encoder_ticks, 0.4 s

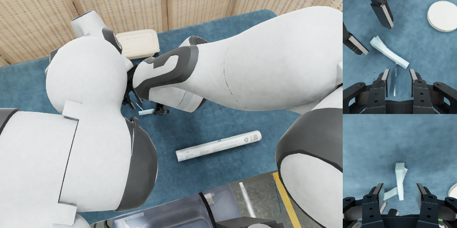R joints 7 23 16 -129 42 156 32, 512 -4 61, 3 41 -91, -100 8 0, 43. L joints 140 -45 -145 -96 -44 103 114, 545 66 48, -43 -26 -87, -57 82 4, 26. Camera 165 -6 776, 39 -6 -92, -18 -98 -1
2124,2306,2225,577,2523,3822,2416,43,3639,1534,397,954,1547,3215,3340,26

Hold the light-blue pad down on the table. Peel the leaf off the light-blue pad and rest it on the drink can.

2124,2304,2225,575,2523,3822,2416,43,3649,1530,394,985,1552,3196,3360,25
